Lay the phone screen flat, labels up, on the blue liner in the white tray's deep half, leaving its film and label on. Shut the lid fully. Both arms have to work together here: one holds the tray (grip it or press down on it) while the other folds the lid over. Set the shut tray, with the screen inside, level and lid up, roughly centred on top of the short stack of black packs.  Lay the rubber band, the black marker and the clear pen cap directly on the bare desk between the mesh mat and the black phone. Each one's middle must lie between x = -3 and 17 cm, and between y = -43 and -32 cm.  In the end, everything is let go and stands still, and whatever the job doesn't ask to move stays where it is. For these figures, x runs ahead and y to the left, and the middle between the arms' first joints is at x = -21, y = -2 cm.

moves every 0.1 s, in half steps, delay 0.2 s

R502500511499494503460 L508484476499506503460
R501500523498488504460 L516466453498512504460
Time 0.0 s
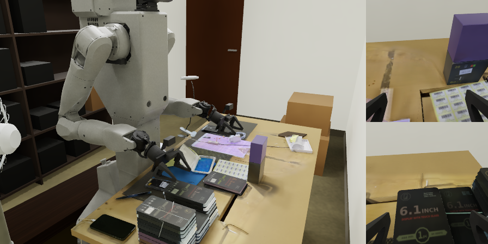C520 R498634472577536447444500417089e370623566 L567633573577535447444498417089e433623657

R502500528497486507460 L527448436494516502460
R503500529496484508481 L533438434493516500460
R503500529496484508500 L530444438496516501461
R500500522499488506500 L520460455497510499476
R502502521499488506500 L523462455496510498500
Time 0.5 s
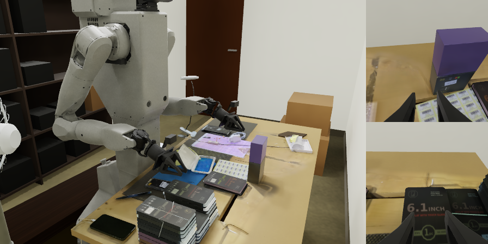C520 R499634476580537452450496413034e367622563 L570626562570537439436493423014e442627653

R504502524499486506500 L523462448497514499500e570516486
R506502527497484507500 L523456438498516501500e584516481
R502500518496490505500 L526456456498512497500
R504502519499490506500 L524456457498512497500
R506502523499486506500 L521462449499514498500
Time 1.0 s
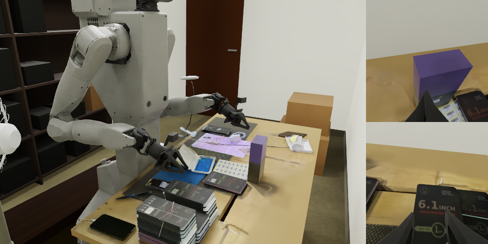C520 R500634480582540460459492409035e363621558 L574617549562537431429490431000e457631648

R510502525497484507500 L523458438500516500500
R505500514496488505500 L526456456498510497500
R506500515499488506500 L524456457498512494500
R510500518499486506500 L520460448501516494500e583496490
R514498520497484507500 L523460438502518496500e598494487
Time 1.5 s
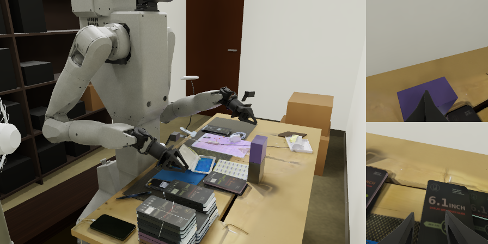C520 R501635484584543467468489406035e360620552 L577609537555536424422489439000e472633642

R509498513496490505500 L529456461501510494500
R509498513496490505500 L527456462503510491500
R510500518499486506500 L522460451506516491500
R514500520499482506500 L520458438506522491500
R508500509498488504500 L529456461503512491500
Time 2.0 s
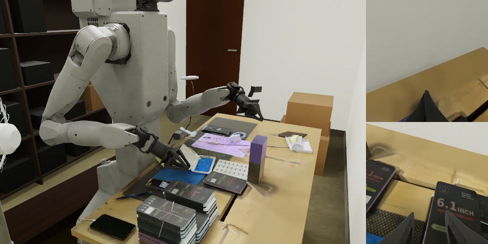C520 R504635488585547476480486403035e359620545 L579601523543537418413492451000e490631638

R511502512497488507500 L528456464507514486500e597470504
R514506520498484508500 L521460452513520484500e616458511
R515504519497484507500 L521466457513520484500
R515504512496484508500 L535452469514518478500
R518508516495480511500 L526458468519522475500
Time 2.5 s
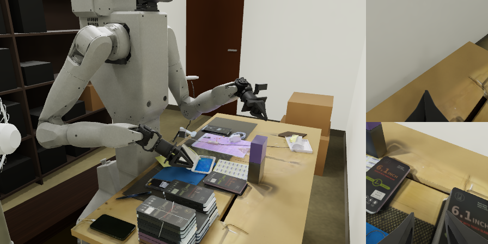C520 R508635492585550485493484402035e360620535 L582594511532540414406502466000e511624637

R525508522496476512500 L515468473524526474500
R523506516495476511500 L524470489522522473500e616420532
R523506513494476509500 L521478503524520471500e606416542
R523508516495476511500 L520484511527520472500
R524508518496478512500 L515490519527522472500
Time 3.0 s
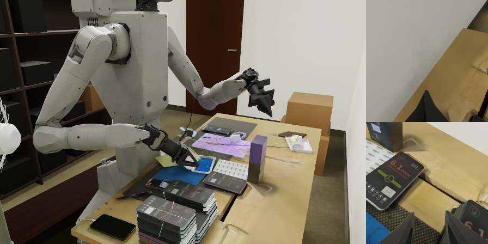C520 R513636496583556497509481402035e363620523 L582589504523548416404523486000e533612640

R525506512495478511500 L516492523525520473500
R526506514494478509500 L509498530526520475500
R523510513493478512500 L506502534528520476500
R523510516493478512500 L504502541526520478500
R523506516492478510500 L502502545525520476500
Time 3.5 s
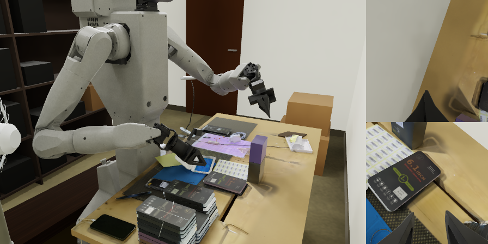C520 R520639502576564512532480408035e371619507 L580593509518565426411542516000e551593650

R523506516494478509500 L498510554528522476500
R521508517495478511500 L496518558529522478500
R521508517493480512500 L497518563527522479500
R520506518492480510500 L496518565524522481500
R514502510496488505500 L500508546517514489500
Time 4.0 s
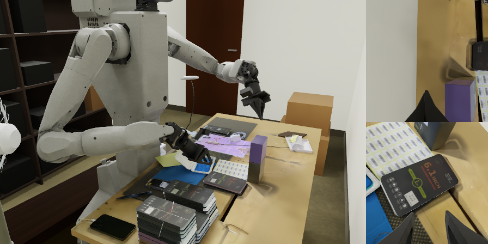C520 R525641508567570523550479416035e380618496 L576599520516577439423549542000e558580658

R511504509497488507500 L500512546515512490500
R508506516496486508500 L494522555518516488500
R507512522497486509500e530500487 L488522554517518489500
R512502514496488508500e530500491 L496524561516516492500
R513504515496488508500 L494524562515516490500
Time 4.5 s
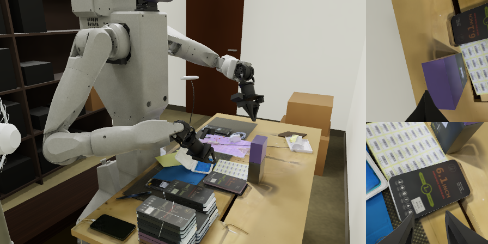C520 R528643514558576529564480425035e389616489 L571606534514586451437546563000e560571668

R512504525497486507500 L494528569517518489500
R506504520499490503500 L495518547510512493500
R506504513498492504500 L498518547509512496500
R504508519497490507500 L493524558510516493500
R508506526496486508500 L486532568510520493500
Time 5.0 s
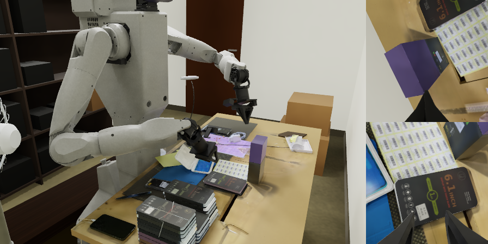C520 R530644517552579532570481431035e396616486 L569612545513589457449543574000e557566678

R508500519496490505500 L493528558509512496500
R507502517497492507500e526504502 L497528556508512497500
R504504524497490507500e525506505 L493528558507516495500
R507506532497488507500 L485534566507520495500
R504504527499490506500 L493528558508512497500
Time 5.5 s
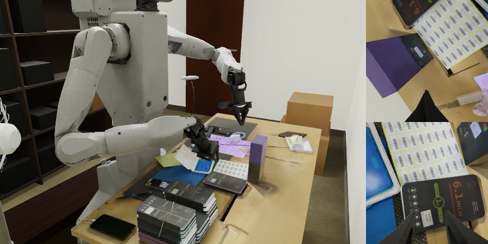C520 R532646522545583533577483439035e402615484 L565618557511591461461540583000e554563686

R505502521499492506500 L497526556503512498500
R502506525496490508500 L493526558499518496500
R504506531496488508500 L488534571501522497500
R504500527499490506500e524508510 L493532565506512498500
R504500524496492505500e523508513 L496526558501514497500
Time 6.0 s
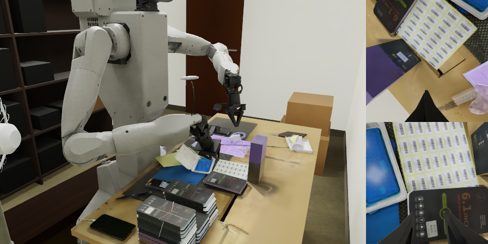C520 R533647530536586535584486448035e409615484 L560626571505592460477540589000e548556698

R501506530497490507500 L493526558496520498500
R498510543497486509500 L488532571494522499500
R502502528497492507500 L496530565502514499500
R505498525496492505500 L498528562497514499500
R501504533496488508500e530508516 L497528560492522498500
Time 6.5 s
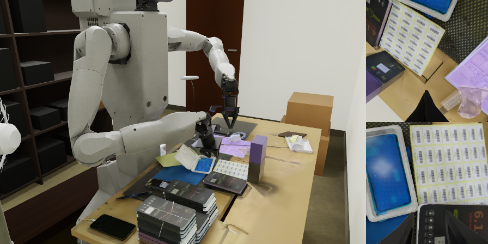C520 R533648537528589535589489456035e416616485 L557634585500590457490543590000e541548709

R498506540496486508500e533510521 L495530567492522498500
R501502555498486508500 L496538583494520499500
R494506555498486511500 L497530567490520500500
R501502538496490508500 L499524559492518498500
R503498522496494505500 L503518544496512498500
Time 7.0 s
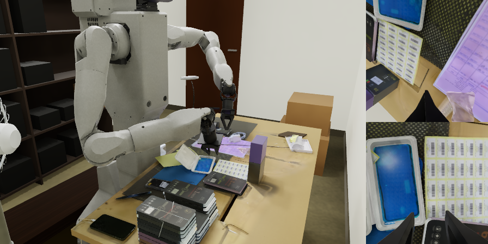C520 R533650546519592535593494465035e423617488 L554639595492585448507552585000e535541715

R499500520496494505500e517506515 L502514535494510499500
R496504522496494505500e514508517 L501512530494510499500
R496504529499494506500 L503514532496508498500
R494504526501496504500 L503510529497508499500
R494506519498496504500 L504508527497506499500
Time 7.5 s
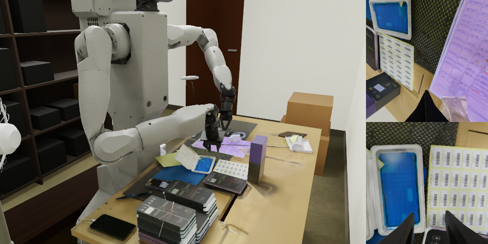C520 R534649551514594532595496471035e429617489 L553643602486581443516559579000e532537718

R497502514 L506508523497506499500
R499500513499496503500 L503508522497506499500
R494502516499496506500 L503508522499506498500
R493504512 L505506518
R497502507 L505504514
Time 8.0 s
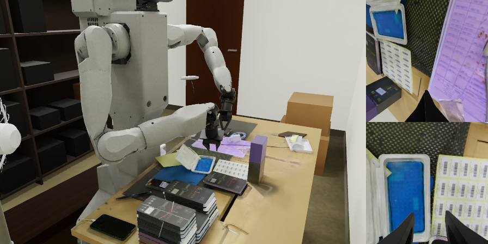C520 R533650556510594531597498474035e432617491 L552645606482578440521563575000e531535719

L506500508
R497504499 L506500508
R497502499 L506500508
L505500507
L505500507
L502500503
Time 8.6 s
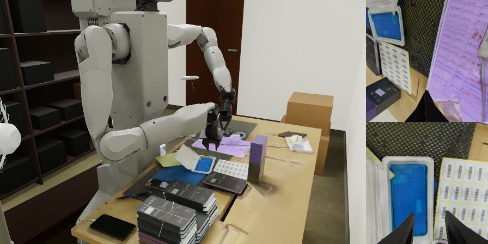C520 R533650557509595531597499475035e433617491 L552645608482578440521562575000e531535719

hold
hold
hold
R501518497
R501536497
R499554496
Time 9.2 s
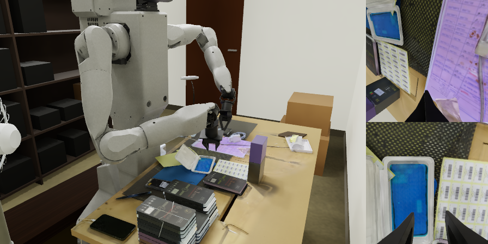C520 R533650556509595531597499475035e433617491 L553645608482579441521562576000e531534719

R496556498
R496550501
R495532503
R496524505503502501500e487514521
R499524506e487514523
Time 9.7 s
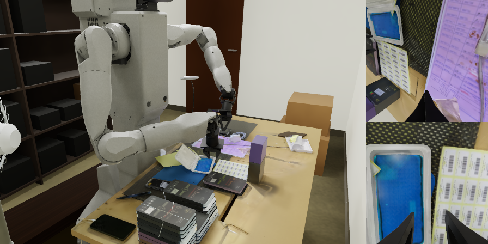C520 R534661554509595530597499474035e430619494 L553645608482579441521562576000e531534719

R497526507
R496522505
R498518504
R499518503
R498518504
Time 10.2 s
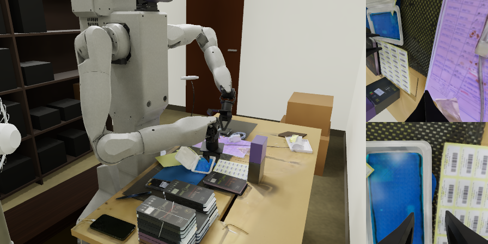C520 R534665554509595531596499473035e429620496 L553645608482579441521562576000e531534719

R496516505
R497510507e492510517
R499506506e494510516
R498504508
R497502507
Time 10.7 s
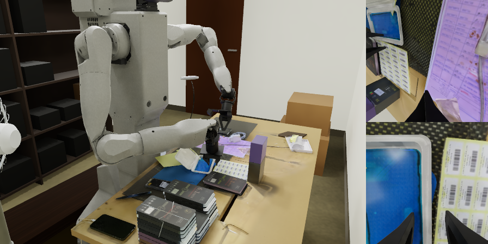C520 R534668553510595530596499473035e428621498 L553645608482579441521562576000e531534719

R495504503
R496504505
R498502504
hold
hold
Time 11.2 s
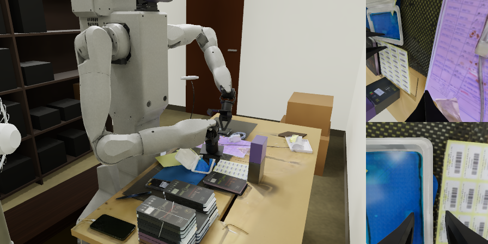C520 R534668554510595531596499473035e427622499 L553645608482579441521562576000e531534719

hold
R500500500500500500465
R500500500500500500465
R500500500500500500479
hold
hold
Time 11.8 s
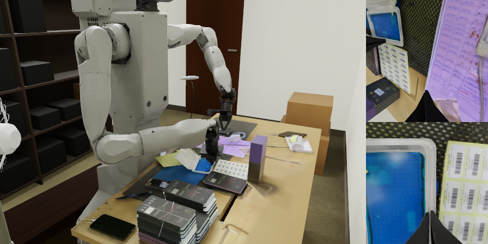C520 R534668554509595531596499473002e428622499 L553645608482579441521562576000e531534719

hold
R497498507500490500499
R496496515500480500499
R497494521499470498499
R498496526499464498499
R500496522500462500499
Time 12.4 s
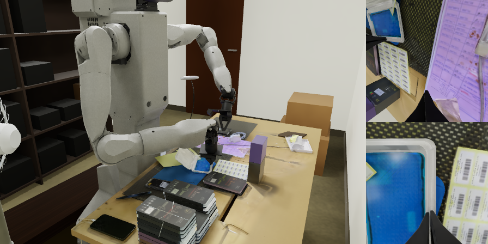C520 R532668557506594532598499483002e429621499 L553645608482579441521562576000e531534719

R502496518498462501499
R504494517497462499499e547474477
R504494519499462498499e548472475
R505494514499462498499
R507496510499464498499
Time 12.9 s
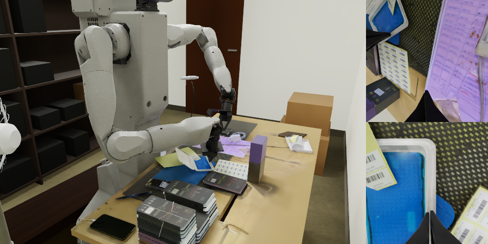C520 R530668564494594533599500517002e437618496 L553645608482579441521562576000e531534719

R505496511499464498499
R501496516499462498499e549472483
R500496517499462498499e553466481
R506494508497462499499
R508494504499464498499
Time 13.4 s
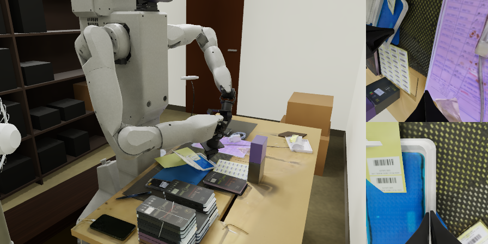C520 R528668570483594529585500553002e448613494 L553645608482579441521562576000e531534719

R504494509499462498499
R496496515500462500499e550464488
R500496514499462498499e558456485
R505494504498462497498
R507494500498462497499
